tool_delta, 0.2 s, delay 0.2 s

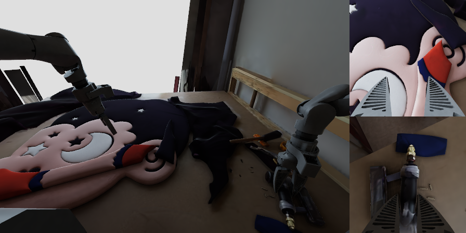R 444 543 341, -4 98 -19, -93 3 36, 45. L -326 408 587, 17 97 16, 69 0 -73, 97. Base. Camera 570, 0 50 86, 100 0 0

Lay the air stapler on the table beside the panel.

R505499485500501501455 L500500500500500500501 B500500500
